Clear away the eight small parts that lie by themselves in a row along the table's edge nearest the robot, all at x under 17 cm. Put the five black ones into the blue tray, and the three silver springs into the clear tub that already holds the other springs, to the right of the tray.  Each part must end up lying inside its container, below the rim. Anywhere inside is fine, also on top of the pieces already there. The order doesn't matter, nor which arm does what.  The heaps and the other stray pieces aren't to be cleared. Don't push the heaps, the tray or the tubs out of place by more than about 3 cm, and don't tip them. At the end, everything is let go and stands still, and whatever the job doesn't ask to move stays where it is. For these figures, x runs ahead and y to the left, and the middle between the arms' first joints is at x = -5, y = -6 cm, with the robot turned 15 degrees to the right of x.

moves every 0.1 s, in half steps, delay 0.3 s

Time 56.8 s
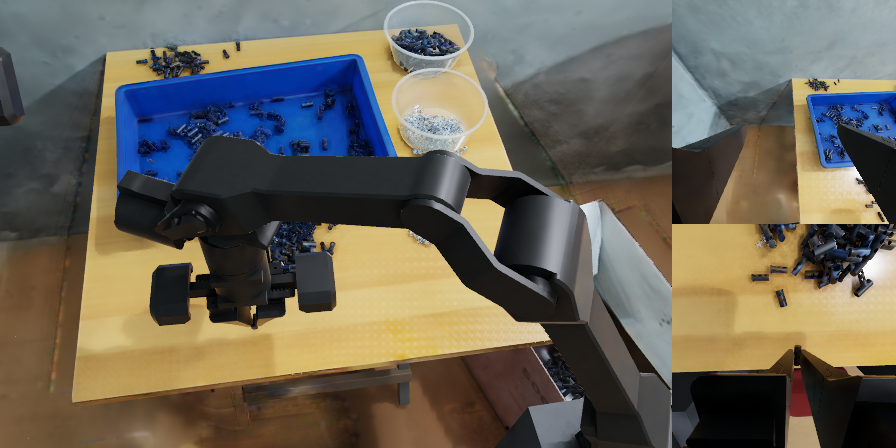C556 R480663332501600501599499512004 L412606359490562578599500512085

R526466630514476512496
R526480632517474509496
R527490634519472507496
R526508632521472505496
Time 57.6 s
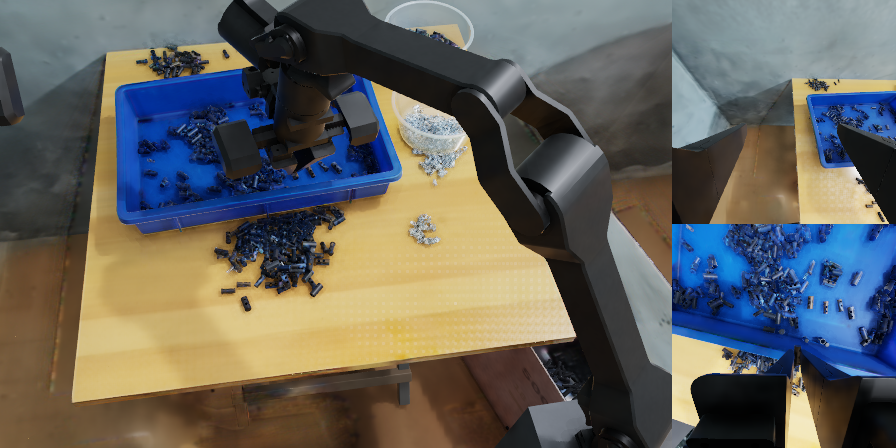C556 R490656379485597517590506543004 L412606359490562578599500512085

R503560517
R501530504
R500510502
hold
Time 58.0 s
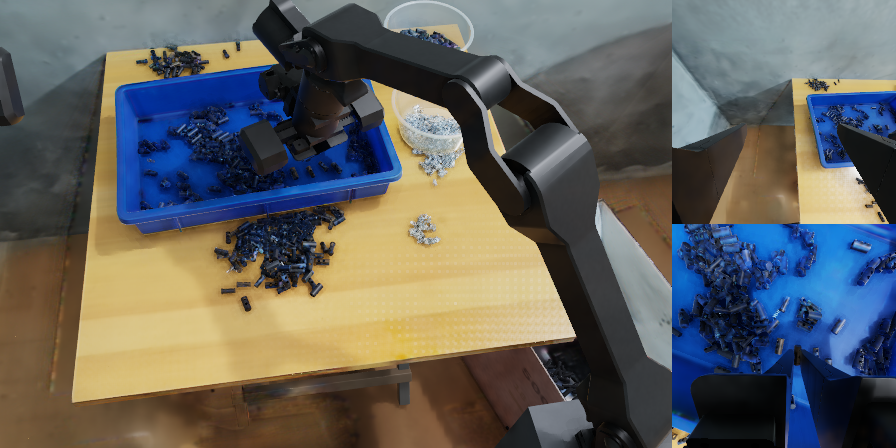C556 R493670393483596522585503553004 L412606359490562578599500512085

hold
hold
R498494500502500500519
R500492500502500500519
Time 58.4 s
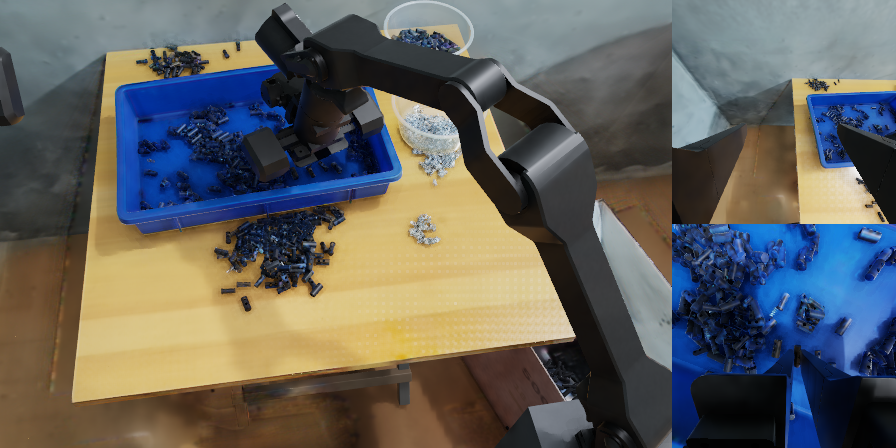C556 R493671393483596523585503553004 L412606359490562578599500512085

R502464498500500500516
R505440497
R515408482
R528394466
